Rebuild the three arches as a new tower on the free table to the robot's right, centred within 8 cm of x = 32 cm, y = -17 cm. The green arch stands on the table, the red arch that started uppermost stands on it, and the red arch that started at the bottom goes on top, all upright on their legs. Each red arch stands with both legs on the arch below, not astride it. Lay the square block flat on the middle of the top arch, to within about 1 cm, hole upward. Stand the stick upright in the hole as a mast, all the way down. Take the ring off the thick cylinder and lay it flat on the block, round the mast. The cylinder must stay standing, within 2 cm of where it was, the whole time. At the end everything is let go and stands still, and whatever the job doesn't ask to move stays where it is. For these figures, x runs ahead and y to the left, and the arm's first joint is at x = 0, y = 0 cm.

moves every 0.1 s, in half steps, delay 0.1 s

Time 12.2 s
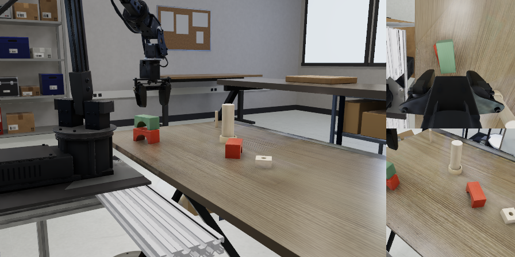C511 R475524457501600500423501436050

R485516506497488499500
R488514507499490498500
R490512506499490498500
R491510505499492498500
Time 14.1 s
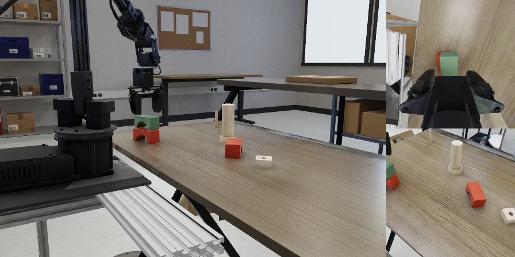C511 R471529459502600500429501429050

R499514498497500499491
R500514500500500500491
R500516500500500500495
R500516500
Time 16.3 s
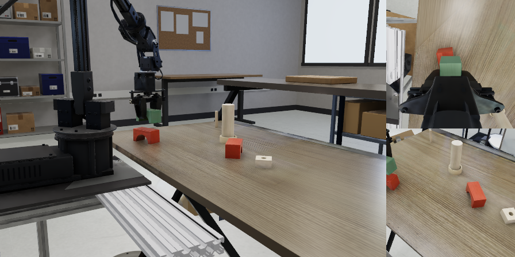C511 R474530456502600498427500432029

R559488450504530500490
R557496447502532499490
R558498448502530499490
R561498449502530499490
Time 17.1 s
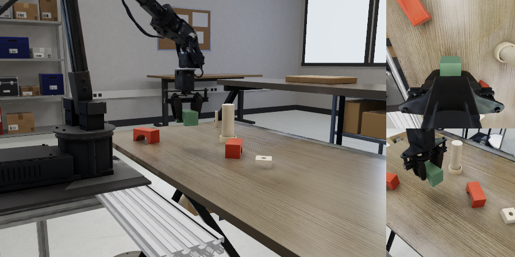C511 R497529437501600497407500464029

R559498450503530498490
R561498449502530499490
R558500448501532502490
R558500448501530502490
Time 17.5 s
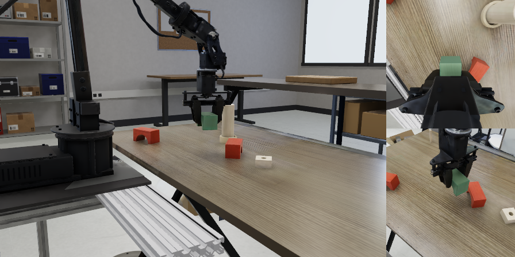C511 R508529428501600497402500482029

R560500447502530499490
R560500447502532499490
R558500448502532499490
R556502449502530499490
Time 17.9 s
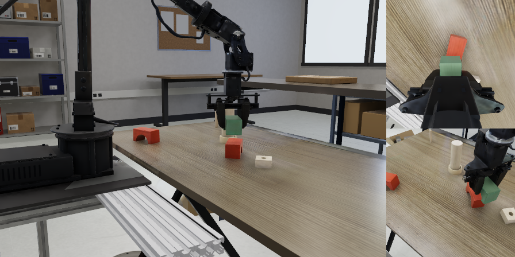C511 R522530417501600497400501504029

R557502447500530500490
R555502448501532502490
R555500448503530501490
R556502445502530499490
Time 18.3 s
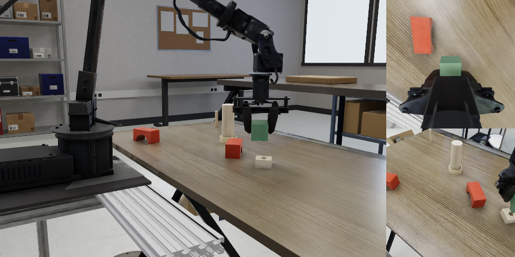C511 R532530409501600497402501520029

R557500447502532499490
R553506447501532502490
R552510450501530502490
R529508467501518502490
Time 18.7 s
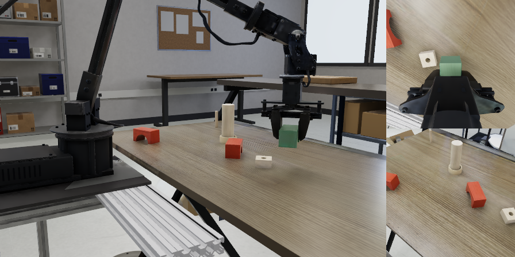C511 R544531399500600497408501539029

R525516474502514499490
R524522477502516499490
R527524475502516499490
R515514482500510500490
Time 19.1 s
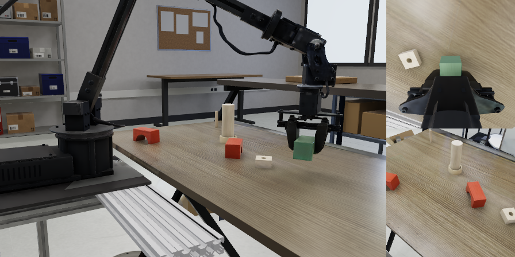C511 R549536394498600498412500547029

R505512493
R502514499
R502516499
R502514499
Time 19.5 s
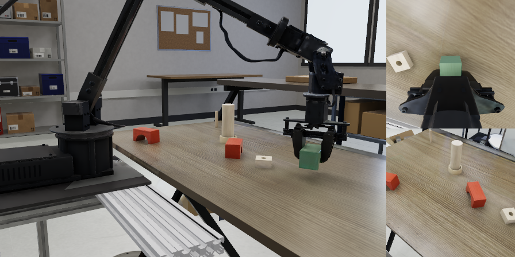C511 R551538392499600498413500550029

R500514500
R497514499500500500490
R497514499
R498512501
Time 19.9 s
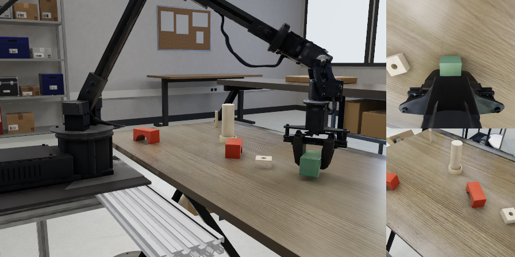C511 R551541392499600498413501550029

R498508501502502499514
R500502500502500499513
R500500500502502499509
hold
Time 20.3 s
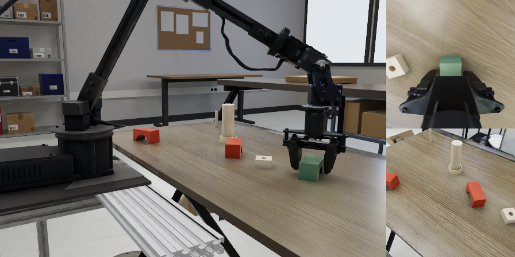C511 R551543392499600498413501550040

hold
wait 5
R506470499499500498500
R512442498499502494500
R496432514498498497500
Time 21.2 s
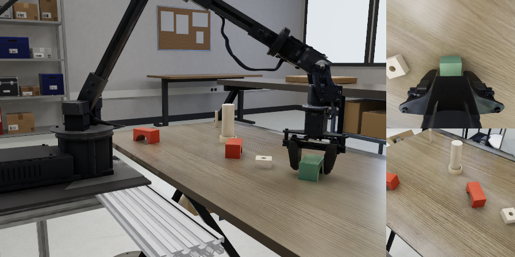C511 R550542392499600498414500550040

R477430529500494500500
R463450544500488500500
R457468554499484498500
R453482564497482499500
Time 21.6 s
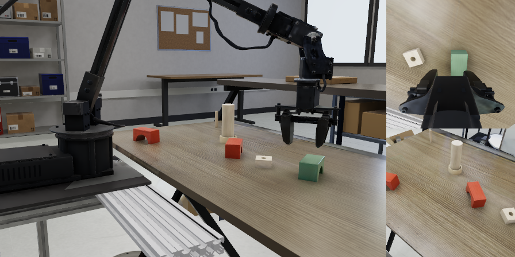C511 R546532396499600499412500548040

R453486564497482499500
R455488563499482498510
R455490563501484497510
R455490563500484496506
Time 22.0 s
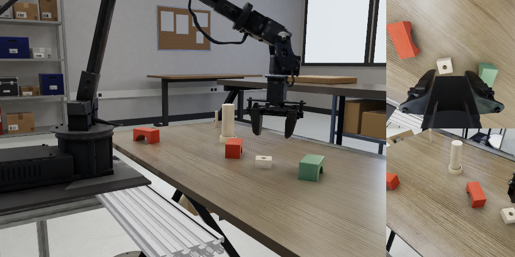C511 R536531408497600498408498538047

R454490561498482497500
R472492539499488498500
R478496534499490498500
R476502535499490498500
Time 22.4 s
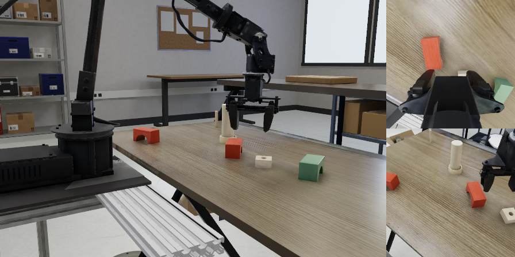C511 R528531418498600498405498530050

R474502536499490498500
R484498528500492496500
R491504517500494496500
R493512511
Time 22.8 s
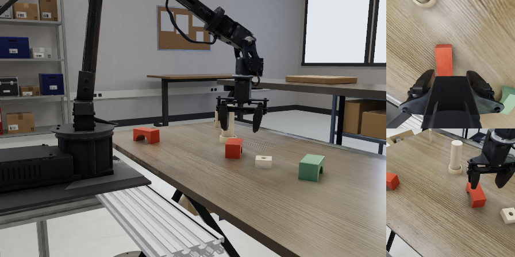C511 R524532423498600498403499526050

R493514511497496499500
R493512508
R495510507
R493510508500496500500
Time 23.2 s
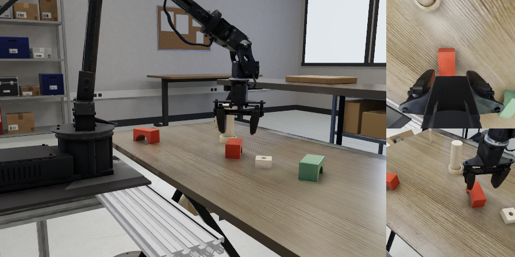C511 R523534425500600499403500525050

R493512508
R495514507
R498508504
R498504504
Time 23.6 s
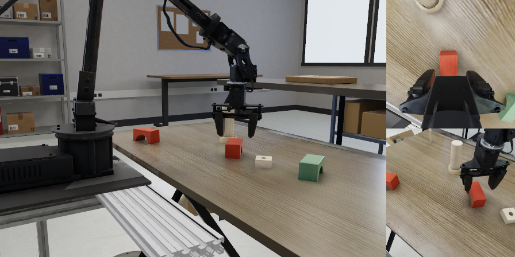C511 R522535426500600499403501524050

hold
hold
hold
hold
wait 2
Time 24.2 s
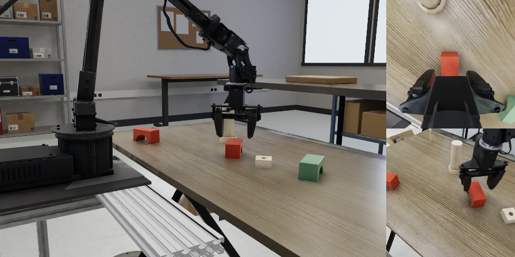C511 R522536426500600499403500523050

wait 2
R500510500500498500500
R497520499
R497518499498496501500
R497514499498496501491
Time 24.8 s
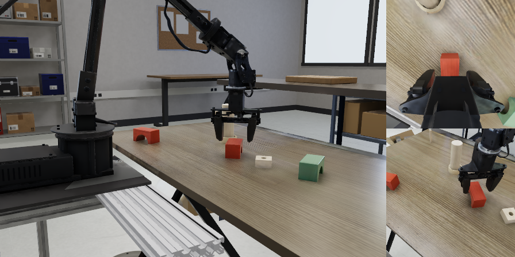C511 R522538426500600499403500523050

R500514500500498500491
R500516500500498500495
R500516500
R500510500
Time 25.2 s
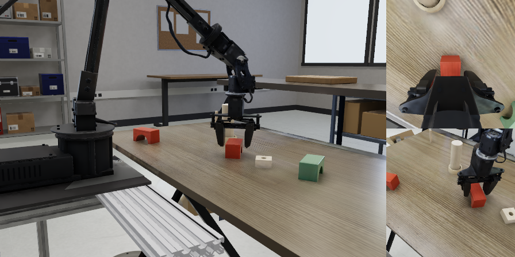C511 R522541426500600498403500523042

R499510498
R500510500
R500506500500498500476
R499502498500498500476
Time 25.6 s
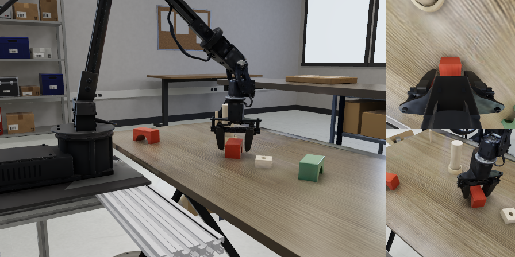C511 R522543426500600498403500523037

R499500498500498500486
R500500500500498500489
R500500500500498500489
R500500500500498500489
hold
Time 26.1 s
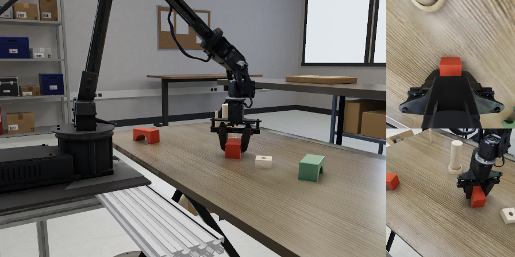C511 R522543426500600498403500522029

hold
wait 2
R511472496501502497490
R524446493502504492490
R533444477501508495490
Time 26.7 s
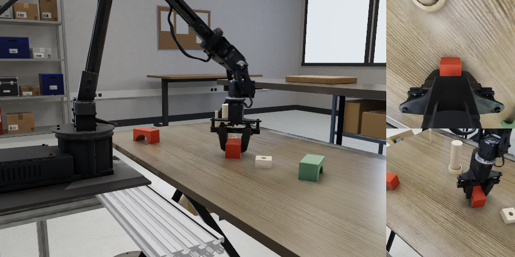C511 R522542426499600498402500522029

R543446462501510497490
R545458446500514500490
R550464442502518499490
R551470441502518499490
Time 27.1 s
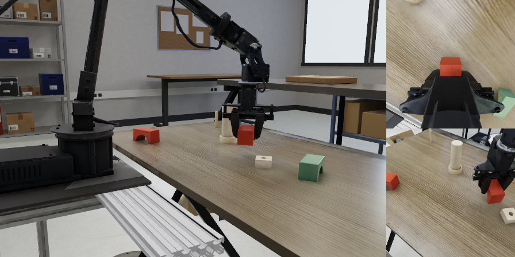C511 R529534420500600498404500526029

R551474441501518497490
R550480439500518500490
R548482438500518500490
R548482438500518500490
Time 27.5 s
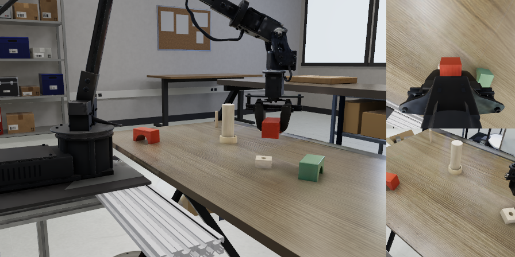C511 R539529409501600498407502536029

R547484436501516502490
R530490460501510502490
R526500464500510500490
R526502464500510500490
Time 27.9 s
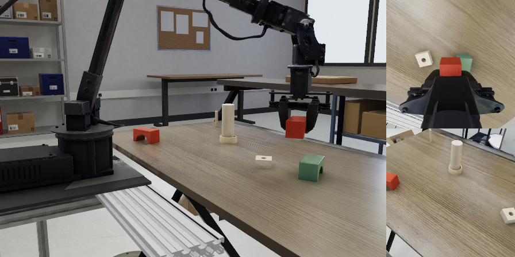C511 R546527399501600498410502544029

R527502463500510500490
R516500472501508502490
R508510486
R503516494
